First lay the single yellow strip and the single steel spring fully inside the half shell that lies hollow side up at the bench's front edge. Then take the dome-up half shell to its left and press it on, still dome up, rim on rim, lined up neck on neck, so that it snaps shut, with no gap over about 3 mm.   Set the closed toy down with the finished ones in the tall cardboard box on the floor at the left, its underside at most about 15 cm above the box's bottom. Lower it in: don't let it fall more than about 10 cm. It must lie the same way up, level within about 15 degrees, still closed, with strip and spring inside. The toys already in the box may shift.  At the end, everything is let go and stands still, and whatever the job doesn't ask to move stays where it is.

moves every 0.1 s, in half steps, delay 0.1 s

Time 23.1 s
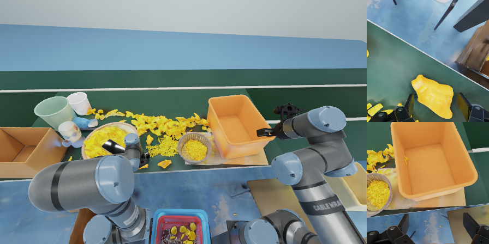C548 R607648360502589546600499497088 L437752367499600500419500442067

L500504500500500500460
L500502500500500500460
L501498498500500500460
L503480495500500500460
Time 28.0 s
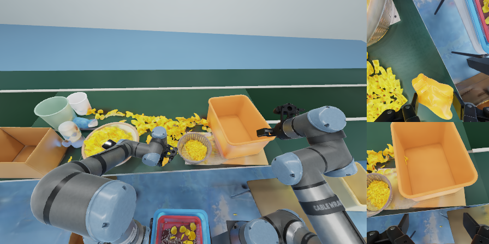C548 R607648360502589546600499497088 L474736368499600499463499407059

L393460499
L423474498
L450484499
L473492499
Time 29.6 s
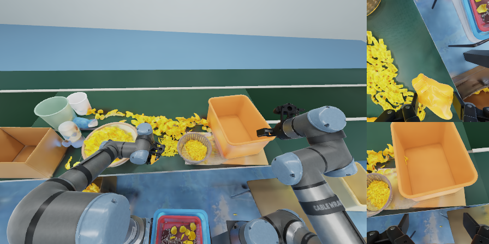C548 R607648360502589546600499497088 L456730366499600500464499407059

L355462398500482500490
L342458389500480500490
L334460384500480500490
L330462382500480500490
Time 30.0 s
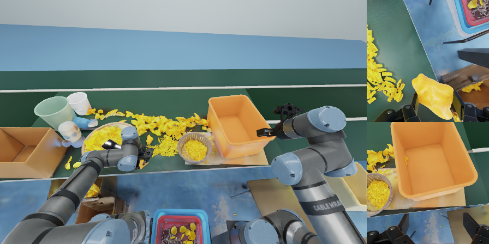C548 R607648360502589546600499497088 L440725355499600500471499404059

L325470383500480500490
L322476384500478500490
L319486389500478500490
L318494391499478502490
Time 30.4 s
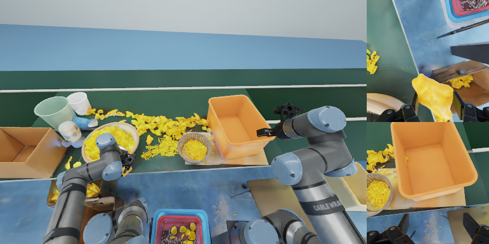C548 R607648360502589546600499497088 L418721341499600500479499402059

L315504396499478502490
L312510401499478502490
L308520404499478502490
L307526407500478500490
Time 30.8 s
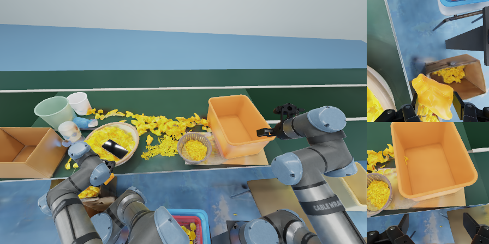C548 R607648360502589546600499497088 L396721329499600499489499401059

L306536412500476500490
L305546414500476500490
L311566419500476500490
L318584423500476500490
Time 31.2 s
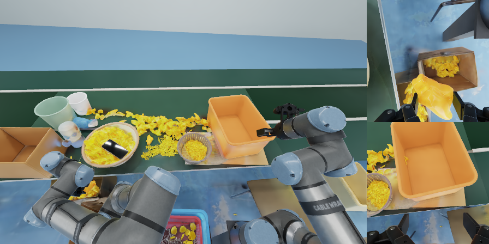C548 R607648360502589546600499497088 L372724319499600499498499400059

L334612432501478503490
L348636440499478502490
L376662451499480502490
L398680461500482500490
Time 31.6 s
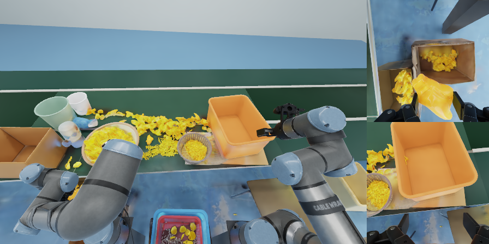C548 R607648360502589546600499497088 L351737311498600499508499400059

L426696472500484500490
L448706482500486500490
L464712491500488500490
L475714495500488500490
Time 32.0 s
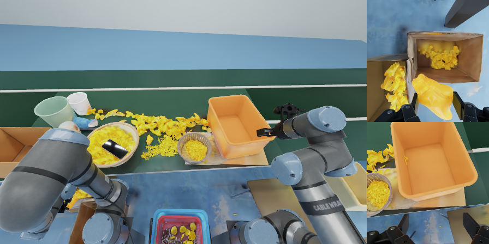C548 R607648360502589546600499497088 L340759307498600499515499401059

L480710498500490500490
L485704498500490500490
L487674499499492502490
L488648500499492502490
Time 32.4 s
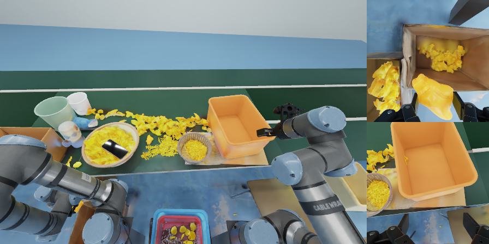C548 R607648360502589546600499497088 L337785307498600499519499402059

L493602501
L496564500
L497536501
L497518501
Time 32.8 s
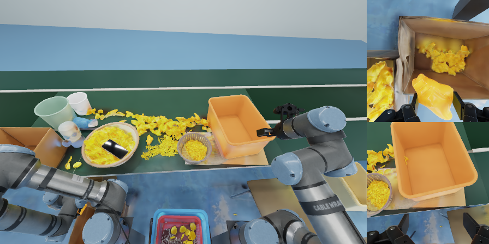C548 R607648360502589546600499497088 L337798307498600498522499402059

L497508501
L497504501
hold
hold
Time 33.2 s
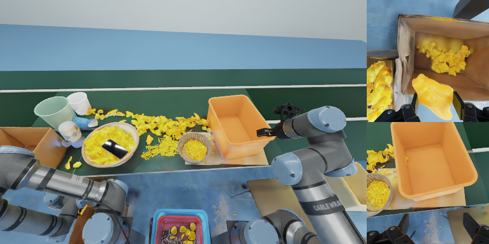C548 R607648360502589546600499497088 L336800307498600498522499403059

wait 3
L493530501500498500490
L486562501500494500490
L474610501502490501490
L464648503502486501490
L462676502502486501490
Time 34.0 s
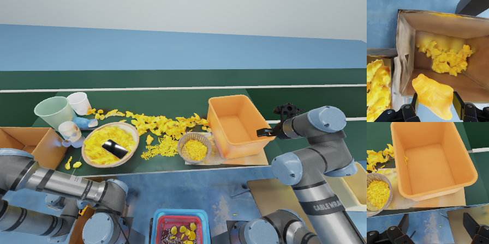C548 R607648360502589546600499497088 L334807307498600498524499403059

L464692503502486501490
L474698501500490500490
L484698500500492500490
L493698501
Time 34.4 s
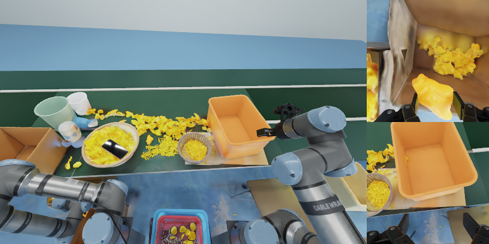C548 R607648360502589546600499497088 L330829307497600498529499404059

L497698501
L502696501
L502696501
L504696500
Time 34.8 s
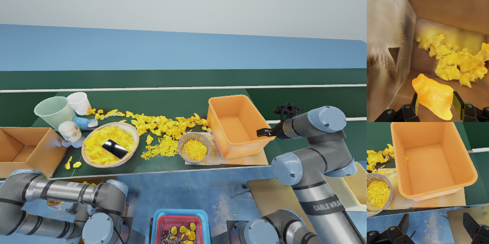C548 R607648360502589546600499497088 L329852307497600498531499405059

L504696500
L504696500
L504696500
L504692500
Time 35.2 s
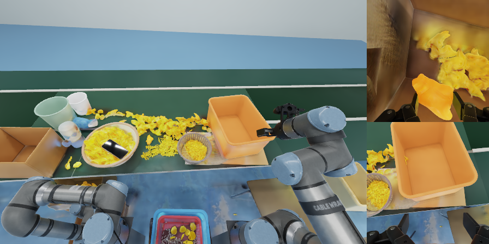C548 R607648360502589546600499497088 L329876307497600498531499405059

L504686500
L504662500
L504640500
L503618499
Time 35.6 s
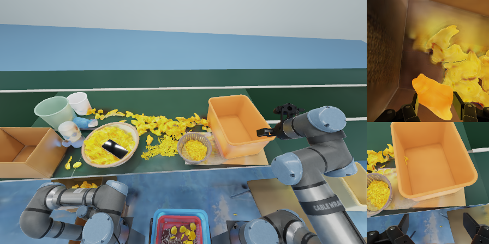C548 R607648360502589546600499497088 L329898307497600498531499405059

L503602499
L503588499
L503580499
L503562499
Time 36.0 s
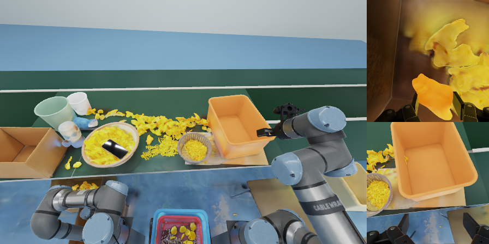C548 R607648360502589546600499497088 L329911307497600498531499405059

L503550499
L503538499
L503532499
L503522499
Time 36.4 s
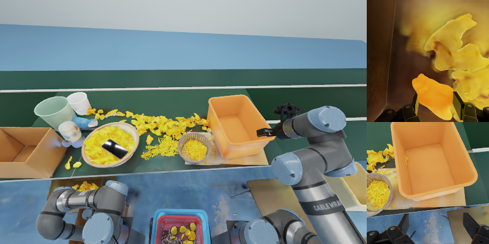C548 R607648360502589546600499497088 L329918307497600498531499405059

L503514499
L503508499
L503504499
hold
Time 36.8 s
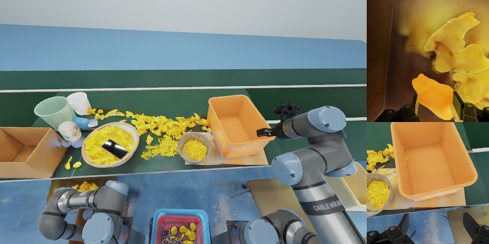C548 R607648360502589546600499497088 L329920307497600498531499405059

hold
hold
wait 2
L500498500500500500514
L500498500500500500511
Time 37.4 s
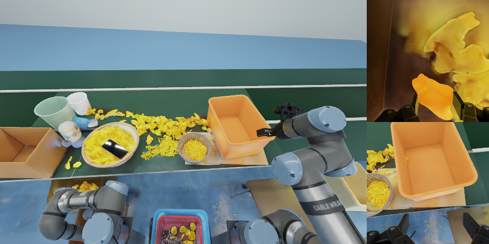C548 R607648360502589546600499497088 L329920307497600498531499405059

L500498500500500500511
L497498501500500500511
L496498500500500500511
L495498502
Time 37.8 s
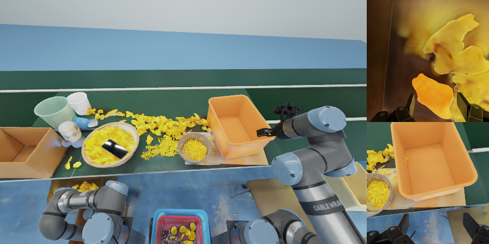C548 R607648360502589546600499497088 L330920307498600498531499405071

L497480501
L497462501
L500444500
L500432500
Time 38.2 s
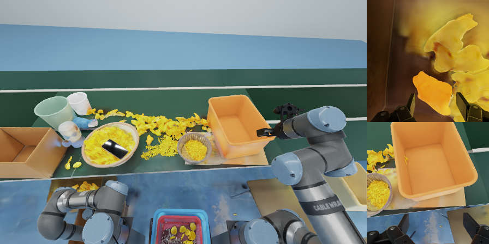C548 R607648360502589546600499497088 L329918307498600498531499405070

L500410500
L500392500
L500362500
L500336500
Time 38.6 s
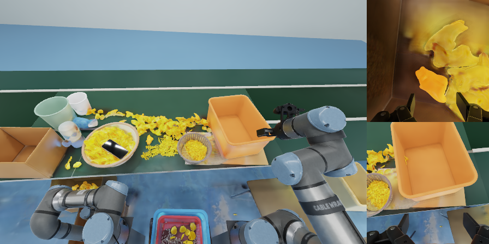C548 R607648360502589546600499497088 L329908307498600498531499405070

L503316499
L503304499
L503298499
L503294499
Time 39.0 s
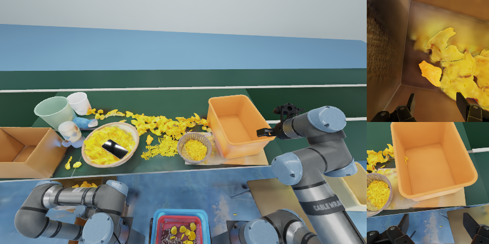C548 R607648360502589546600499497088 L329887307498600498531499405070

L503294499
L503292499
L503292499
L503294499
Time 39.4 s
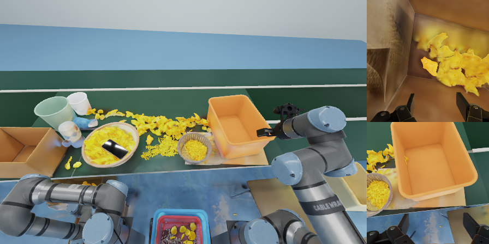C548 R607648360502589546600499497088 L329862307498600498531499405070

L506294497500500500518
L507294495500500500518
L516300488500500500518
L521306482500500500518
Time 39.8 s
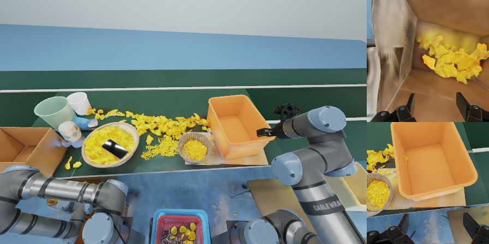C548 R607648360502589546600499497088 L329836307498600498531499405075

L522334480500500500507
L522362480
L517406486
L512442491
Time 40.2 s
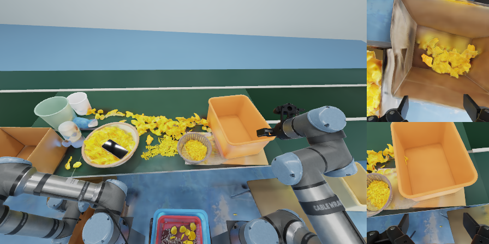C548 R607648360502589546600499497088 L331816305497600498531499405088

L507470495
L504486497
L503494499
hold
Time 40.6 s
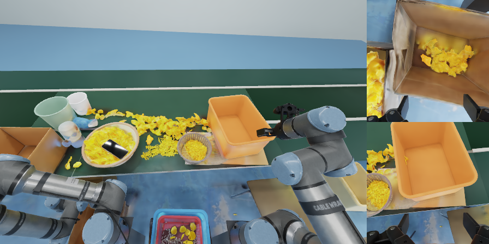C548 R607648360502589546600499497088 L332810304497600498531499405088

hold
hold
hold
hold
